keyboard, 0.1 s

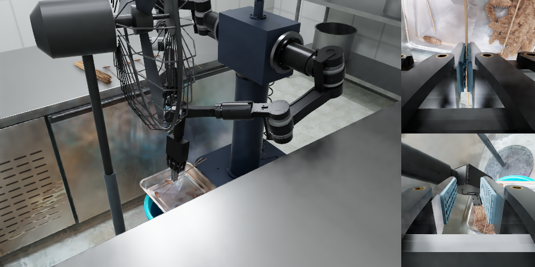R -125 780 1276, 5 61 -79, -66 61 43, 28. L -113 1033 1170, -11 99 -3, 74 6 -68, 1. Camera 1522, 0 56 83, 100 0 0

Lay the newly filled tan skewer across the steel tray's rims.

R> z2 L> f6 s2 e1 x1
